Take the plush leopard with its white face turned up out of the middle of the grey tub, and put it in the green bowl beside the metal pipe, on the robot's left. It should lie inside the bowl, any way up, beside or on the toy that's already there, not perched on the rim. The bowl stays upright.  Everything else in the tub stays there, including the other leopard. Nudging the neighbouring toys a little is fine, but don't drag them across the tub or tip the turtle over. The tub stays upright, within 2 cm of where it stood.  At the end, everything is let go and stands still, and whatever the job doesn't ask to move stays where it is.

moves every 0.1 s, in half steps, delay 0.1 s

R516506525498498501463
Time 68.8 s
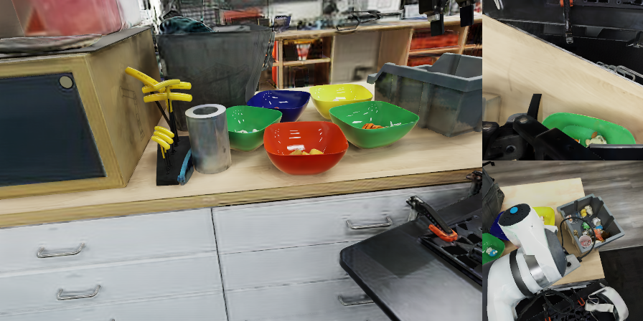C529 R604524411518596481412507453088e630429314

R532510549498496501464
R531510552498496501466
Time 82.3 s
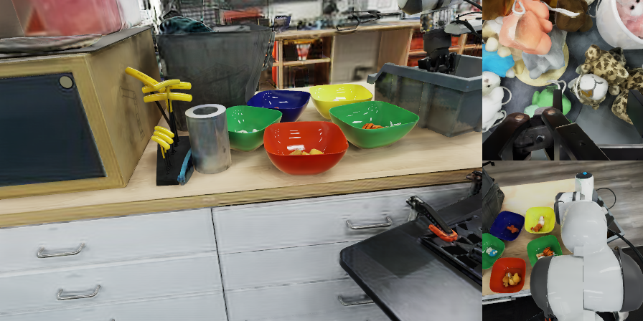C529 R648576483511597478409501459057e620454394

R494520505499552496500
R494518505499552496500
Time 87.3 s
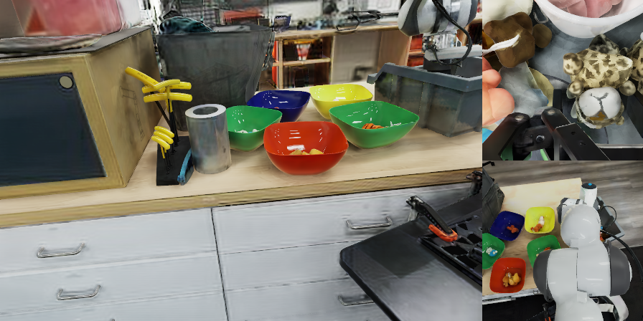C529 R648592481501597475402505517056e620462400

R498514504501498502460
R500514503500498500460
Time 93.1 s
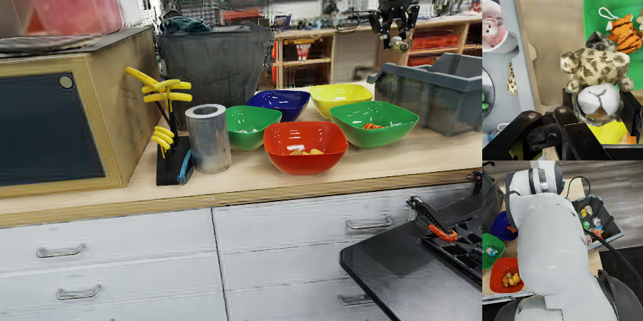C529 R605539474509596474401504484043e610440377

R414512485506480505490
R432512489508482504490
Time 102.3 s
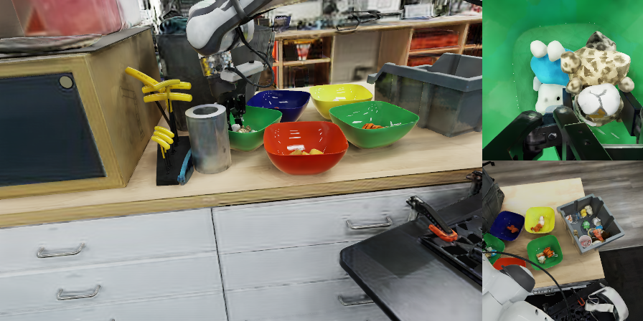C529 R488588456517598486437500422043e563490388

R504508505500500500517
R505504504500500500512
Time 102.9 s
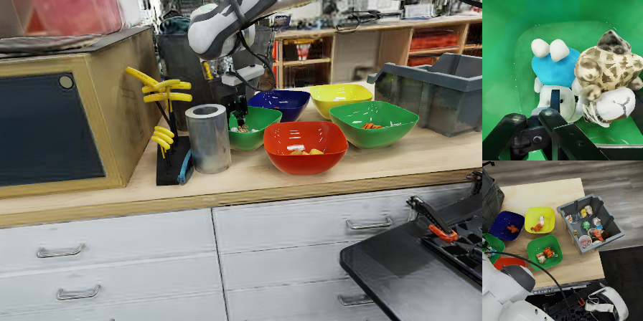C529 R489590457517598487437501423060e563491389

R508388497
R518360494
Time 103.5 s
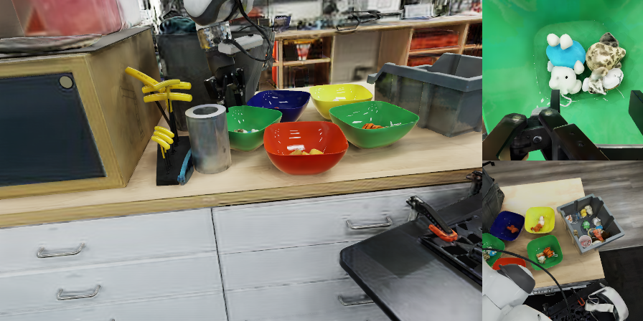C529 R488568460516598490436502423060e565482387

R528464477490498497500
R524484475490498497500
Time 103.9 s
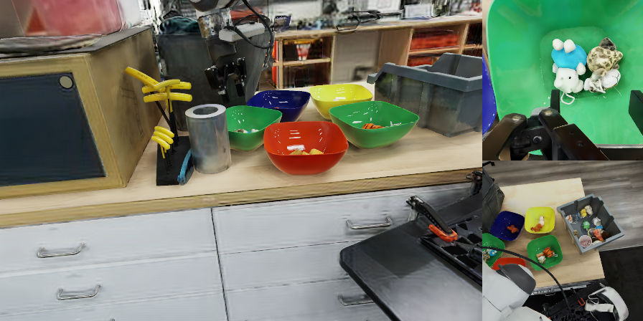C529 R490564460516598489436502423060e566479387

R518478481492498499500
R511480484494498499500
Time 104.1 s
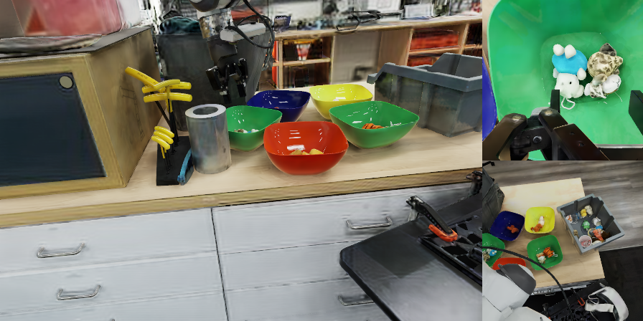C529 R491564459517598488436502423060e566478387

R503486488
R497494490
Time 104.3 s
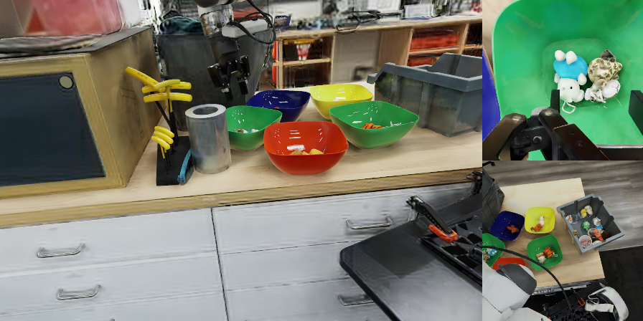C529 R492562458518598487436502423060e567477386

R495502494
R496506498
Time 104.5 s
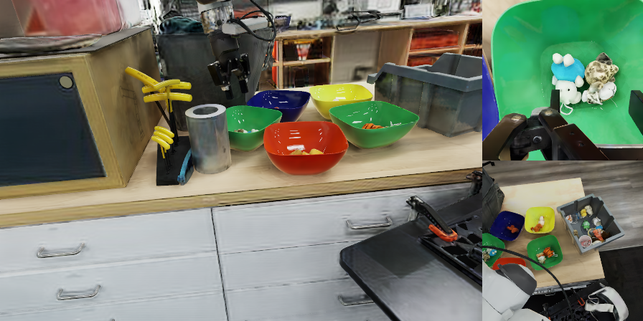C529 R493561457518597487437501423060e567476386

R497506502
R498504504
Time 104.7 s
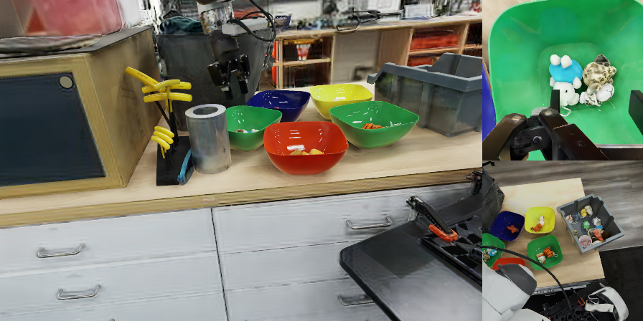C529 R493561457518597486437501423060e567476386

R496502505
R496502505
R495502504
R495502504
R495502504
R495502504
R495502504
R495502504
R495502504
R495502504
R496502505
R496502505
R496502505
R495502504
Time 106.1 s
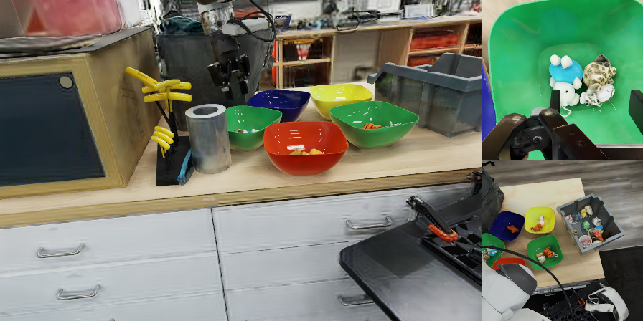C529 R493561457518597486437500423060e567476386

R497502502
hold
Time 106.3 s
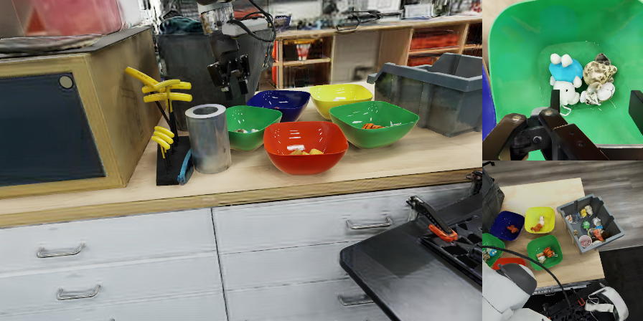C529 R492561457518597486437500423060e567476386

hold
hold
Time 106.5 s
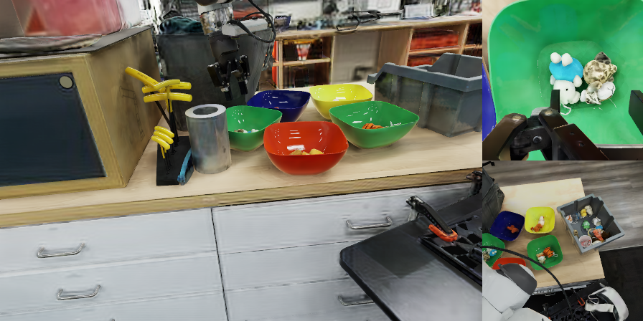C529 R492562457517597486437500423060e567476386

hold
hold
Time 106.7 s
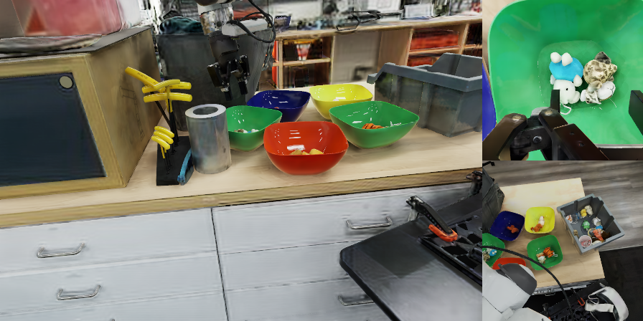C529 R492562457517598486437500423060e567477386

hold
hold
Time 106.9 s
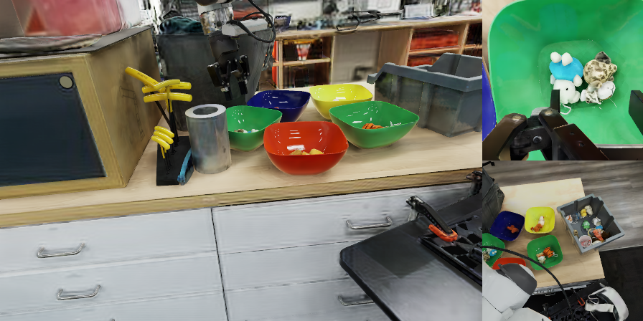C529 R492562458517598486437500423060e567477386

done
